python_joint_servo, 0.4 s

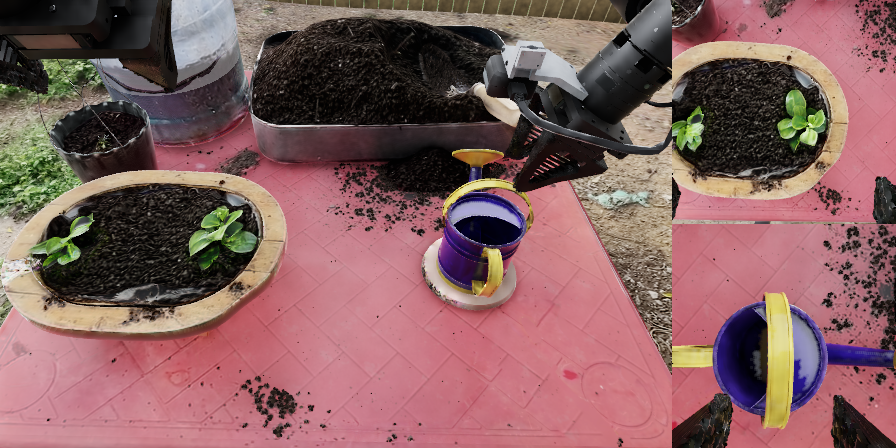R joints -5 106 97 -79 -27 -89, 358 -182 175, 6 45 -89, 99 -11 1, 50. L joints -16 77 99 -84 -7 -15, 276 176 321, 49 -1 -87, 0 -100 1, 94. Camera -7 2 470, 69 2 -73, 2 -100 -1
right.servo_j([-0.086, 1.857, 1.696, -1.384, -0.470, -1.555])
right.gripper.move(0.050)
left.servo_j([-0.284, 1.346, 1.734, -1.463, -0.124, -0.259])
left.gripper.move(0.094)

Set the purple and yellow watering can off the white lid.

right.servo_j([-0.072, 1.857, 1.661, -1.355, -0.475, -1.535])
right.gripper.move(0.049)
